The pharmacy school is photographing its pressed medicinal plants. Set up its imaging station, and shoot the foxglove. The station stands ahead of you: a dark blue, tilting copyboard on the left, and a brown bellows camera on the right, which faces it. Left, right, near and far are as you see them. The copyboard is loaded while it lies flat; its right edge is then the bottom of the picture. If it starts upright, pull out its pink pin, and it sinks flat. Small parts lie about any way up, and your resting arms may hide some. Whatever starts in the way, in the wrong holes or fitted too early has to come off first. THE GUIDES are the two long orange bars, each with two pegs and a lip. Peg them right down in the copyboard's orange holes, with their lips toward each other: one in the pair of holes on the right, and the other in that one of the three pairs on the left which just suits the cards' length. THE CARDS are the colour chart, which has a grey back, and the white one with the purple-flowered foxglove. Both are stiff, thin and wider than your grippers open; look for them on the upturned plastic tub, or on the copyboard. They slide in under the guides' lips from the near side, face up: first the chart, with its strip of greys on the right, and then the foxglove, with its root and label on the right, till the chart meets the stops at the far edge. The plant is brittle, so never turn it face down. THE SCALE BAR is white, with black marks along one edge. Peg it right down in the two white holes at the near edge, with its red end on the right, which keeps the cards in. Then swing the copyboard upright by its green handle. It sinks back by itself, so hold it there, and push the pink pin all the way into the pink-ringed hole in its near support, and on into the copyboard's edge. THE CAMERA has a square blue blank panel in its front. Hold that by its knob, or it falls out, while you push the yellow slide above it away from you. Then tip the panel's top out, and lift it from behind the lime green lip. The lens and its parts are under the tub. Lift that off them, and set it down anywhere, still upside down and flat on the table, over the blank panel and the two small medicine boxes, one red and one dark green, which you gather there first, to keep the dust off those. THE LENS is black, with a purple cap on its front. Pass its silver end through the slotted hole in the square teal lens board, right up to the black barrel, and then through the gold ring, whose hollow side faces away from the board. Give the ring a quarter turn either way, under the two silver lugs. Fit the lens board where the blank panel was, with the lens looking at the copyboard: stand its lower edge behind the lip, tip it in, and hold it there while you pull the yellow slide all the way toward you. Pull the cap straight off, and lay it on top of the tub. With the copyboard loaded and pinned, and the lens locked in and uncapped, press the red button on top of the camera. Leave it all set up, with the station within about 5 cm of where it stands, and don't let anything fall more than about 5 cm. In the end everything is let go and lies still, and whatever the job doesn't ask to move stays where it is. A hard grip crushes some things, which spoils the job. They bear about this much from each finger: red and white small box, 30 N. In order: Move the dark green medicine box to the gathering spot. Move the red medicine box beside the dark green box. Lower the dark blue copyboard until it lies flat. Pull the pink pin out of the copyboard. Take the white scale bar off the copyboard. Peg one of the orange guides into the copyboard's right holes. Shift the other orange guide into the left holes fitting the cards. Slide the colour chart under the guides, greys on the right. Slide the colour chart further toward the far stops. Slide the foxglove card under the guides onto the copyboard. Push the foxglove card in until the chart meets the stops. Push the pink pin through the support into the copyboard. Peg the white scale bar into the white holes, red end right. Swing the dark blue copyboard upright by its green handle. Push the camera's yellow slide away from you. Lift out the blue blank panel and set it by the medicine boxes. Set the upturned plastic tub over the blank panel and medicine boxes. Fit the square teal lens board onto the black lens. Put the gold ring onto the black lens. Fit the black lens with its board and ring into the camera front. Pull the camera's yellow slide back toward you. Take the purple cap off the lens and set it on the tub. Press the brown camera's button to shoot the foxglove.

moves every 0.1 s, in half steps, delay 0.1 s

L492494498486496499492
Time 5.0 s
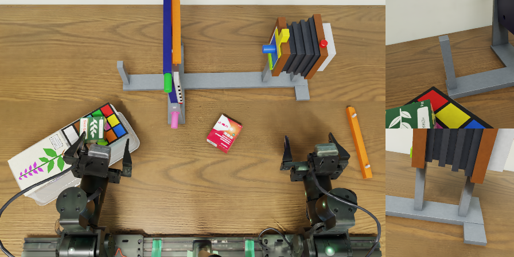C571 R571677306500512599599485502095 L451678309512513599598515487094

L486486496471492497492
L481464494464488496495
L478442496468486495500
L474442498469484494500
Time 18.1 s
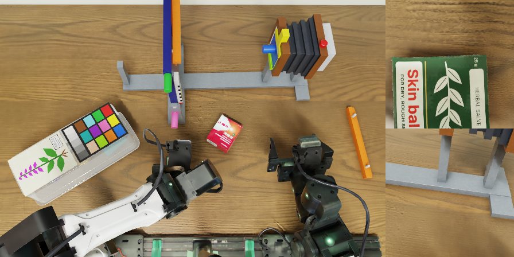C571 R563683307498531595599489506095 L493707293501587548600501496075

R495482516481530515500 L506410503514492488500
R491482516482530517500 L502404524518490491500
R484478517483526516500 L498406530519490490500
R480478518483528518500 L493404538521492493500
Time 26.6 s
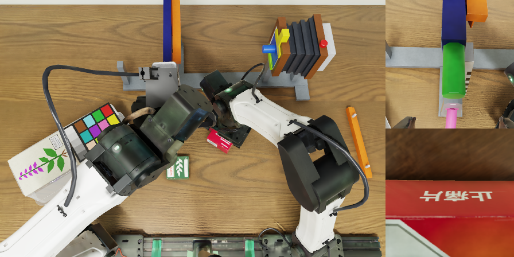C571 R526717319500600500583500444068 L489644318501565576600497502041

R494488510504500503500
R486474521509500504500
R493434508509496504500
R497392495506492503500
R505398475509474504500
R503420471516460509500
R515458447510448506500
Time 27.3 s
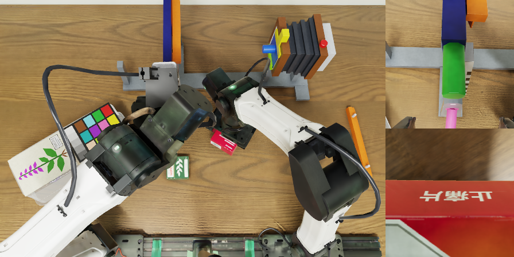C571 R528709316501600498585498448068 L489644318501565576600497502041

R525486428503442501500
R521490432503438501500
R514486436504436503500
R508492443506438503500
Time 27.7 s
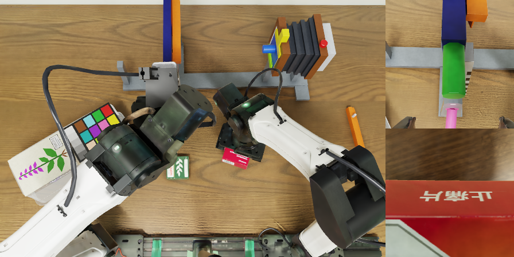C571 R534708304502600496595497469068 L489644318501565576600497502041

R508500451507442505500
R504498464507456505500
R498504483506470503500
R489508497507480505500
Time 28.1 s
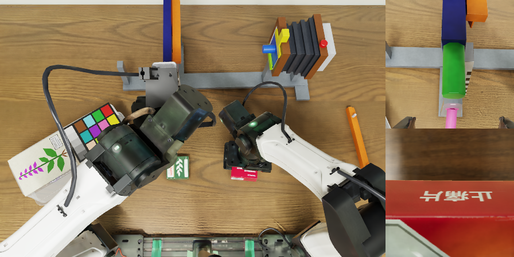C571 R537710296502600497600498491068 L489644318501565576600497502041

R490514498506486503500
R492514498504488503500
R492508498503490501500
R492508498500492500500
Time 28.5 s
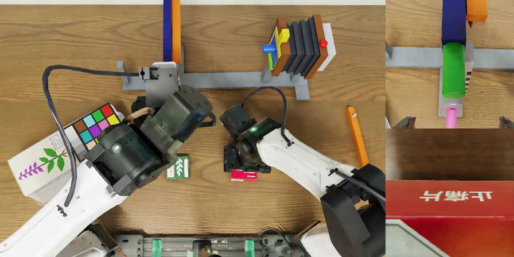C571 R537713296500600499600500495068 L489644318501565576600497502041

R492510498500492500500
R492508498501492502500
R494510497503492501500
R492510498503492501500
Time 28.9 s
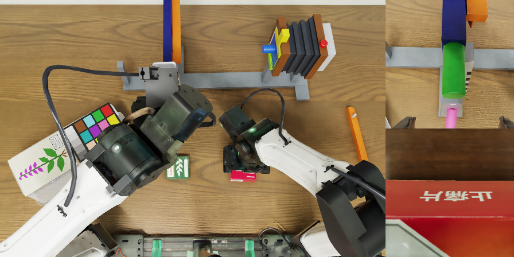C571 R537715296500600499600500495068 L489644318501565576600497502041

R493508495500492500500
R493504495500492500500
R492500498501492502500
R492498498503492501500
